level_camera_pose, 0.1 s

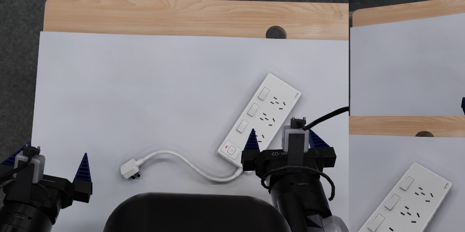R 204 1068 166, -4 62 79, 100 1 4, 102. L -214 1016 120, 16 57 80, 98 0 -20, 103. Camera 1236, 0 98 18, 100 0 0
R551767291496562579600501504102 L446754280516557580598500480103

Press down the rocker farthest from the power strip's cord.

R551767291497562578600500504103
